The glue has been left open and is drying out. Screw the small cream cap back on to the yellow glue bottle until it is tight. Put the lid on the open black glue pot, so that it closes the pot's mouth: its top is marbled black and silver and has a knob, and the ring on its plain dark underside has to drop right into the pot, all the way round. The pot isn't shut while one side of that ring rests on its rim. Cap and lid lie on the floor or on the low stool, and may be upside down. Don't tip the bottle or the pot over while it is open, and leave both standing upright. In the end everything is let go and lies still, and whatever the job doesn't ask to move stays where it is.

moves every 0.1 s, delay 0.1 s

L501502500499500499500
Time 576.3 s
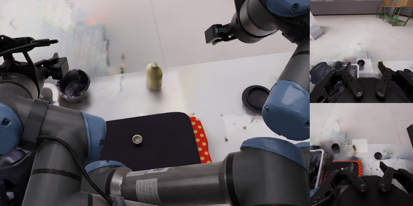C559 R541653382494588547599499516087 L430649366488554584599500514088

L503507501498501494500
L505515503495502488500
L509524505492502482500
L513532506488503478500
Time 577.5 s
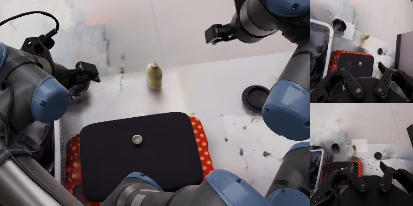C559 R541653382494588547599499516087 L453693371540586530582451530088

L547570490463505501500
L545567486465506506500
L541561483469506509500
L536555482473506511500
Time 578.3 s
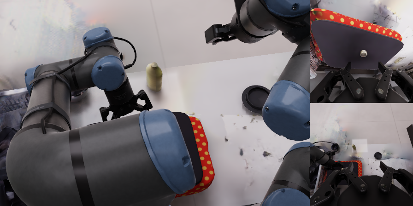C559 R541653382494588547599499516087 L481734360525588459590495542088

L504507497497501502500
L501502500
hold
hold
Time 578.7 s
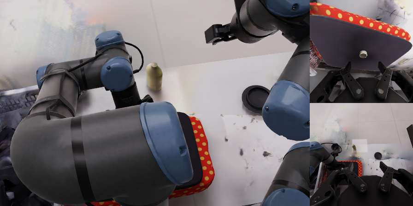C559 R541653382494588547599499516087 L483737359521587455591500541088

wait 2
R497503502498501501491 L500505498500500500484
R494507505496503501491 L500511495500500501484
R491509507495504502484 L500514494500500501474
R491508507495504502491 L500514495500500501487
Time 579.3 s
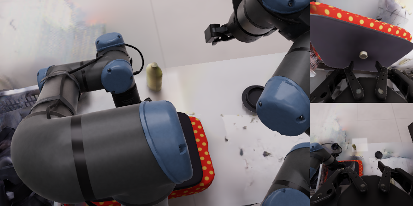C559 R540654383494589545599500514078 L483740358521587455591500541072

R491508506495504502483 L500513497500500500489
R492509506495504502491 L500513498
R492509507496504502490 L499513499
R492509507496504502500 L499512500
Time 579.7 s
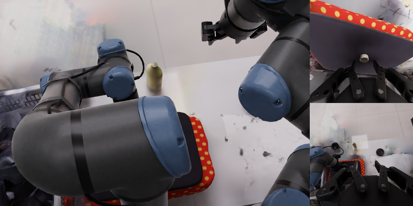C559 R537658385494592539600503509060 L483744357520587455591500541060

R492509507496504502500 L499508500
R492510506496503503500 L500503500
R493510506496503503500 L500501499499500500460
R493510506496503503500 L500501499499500500460
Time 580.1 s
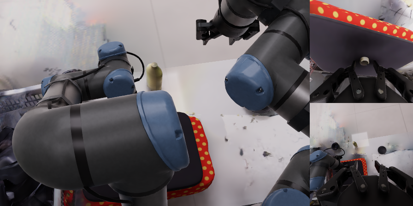C559 R534661388493593535600506504059 L483747357520587455591500541060

R493512507496504503500 L500500500500500500460
R493512507496504503500 L500500500500500500460
R493513507496504503500 L500500500500500500470
R493514506496504503500 L500500500500500500470
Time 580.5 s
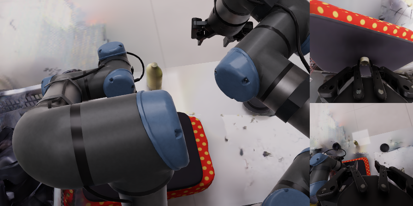C559 R532665390491595531600510499059 L483747357520587454591500541031

R493514507496504504500 L500500500500500500470
R495510505497503503500
R496510505498503503500 L500496500
R495511505498503503500 L500493500
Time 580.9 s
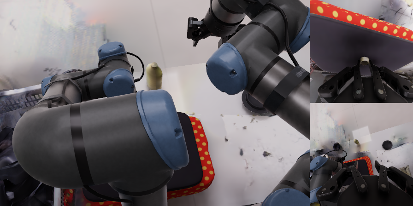C559 R530670392488596527599514494059 L483747357521586454591500541031

R494514506497504504500 L500490500
R495511505497503503500 L500492500
R496511504498503503500 L500492505497496502490
R496511505498502503500 L500491509493492505490
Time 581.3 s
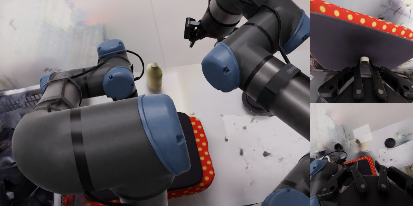C559 R528674394486596524598517490059 L483744357521586454591501542031

R495513505498503504500 L501490512490489507490
R495513506498503504500 L501490512489488507490
R495513505498503504500 L501491512489488507490
R495513506498503504500 L501491512489487508490
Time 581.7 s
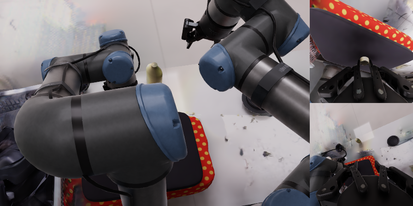C559 R526678396482596523597521487059 L483741361520583448585511551031

R495513505498503505500 L502492512489487509490
R495513505498503505500 L502492513489487509490
R495512505498503505500 L502493513489487508490
R495512506498503504500 L502493512489487508490
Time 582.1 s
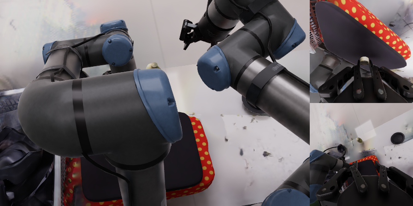C559 R524683398477595521595527482059 L484737366521576439572530563031

R495513506499503504500 L502493512488486509490
R495513505499502505500 L502493513488486510490
R495513505499502505500 L503494513488486510490
R496513505499502505500 L503495513488486509490
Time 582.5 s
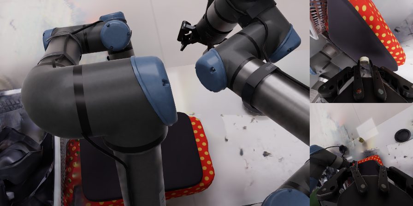C559 R522687400472594521592532479059 L484734370524569432556547568031

R495513506499503505500 L503496512488486509490
R495513505499503506500 L502496513488486510490
R495512506499503506500 L502496513488486511490
R495512505500502506500 L502497513488485511490
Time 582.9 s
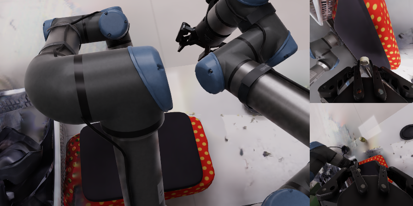C559 R520691402466592521589538475059 L485732375529562427537563568031

R495512506500502505500 L502498513487485510490
R495513505500502506500 L502498513487485510490
R495512506500502506500 L502498513487486510490
R495512506500502506500 L502499512488486511490
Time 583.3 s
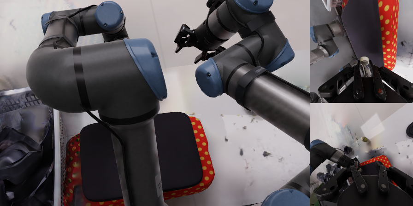C559 R518696404460589522585545473059 L486731380535554423515577561031

R494512506500502506500 L502500513487486511490
R494512506500502507500 L502500513487486511490
R494512506500502507500 L502501513487487510490
R494512506500501507500 L502501512487487510490
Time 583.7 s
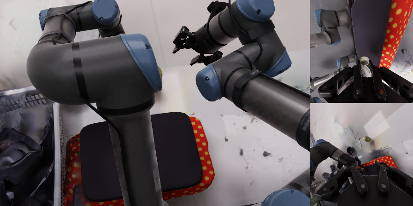C559 R516700406454586523581552472059 L487731384541547422494587549031

R494512506501501507500 L502501513487487510490
R494512506501501507500 L502501513486486511490
R494511507501502507500 L502502513486487510490
R494511507501501508500 L502502513486487510490
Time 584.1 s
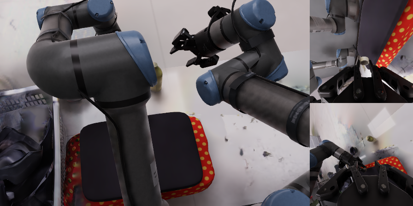C559 R514704408446581525575559471059 L488731389549539422475592531031

R494511507502501508500 L502502513486487510490
R494511506502501508500 L502502513486487511490
R494511506502501508500 L501503513485487510490
R494512506501500508500 L501503513485487510490
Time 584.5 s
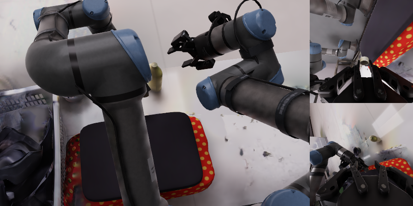C559 R512707411439574527569567472059 L489732394557533424460591509031

R494512506502500508500 L501503514485487510490
R494512506502500508500 L502503514485488510490
R494511506502500508500 L502503514485488509490
R495512506502500507500 L501503513485488509490
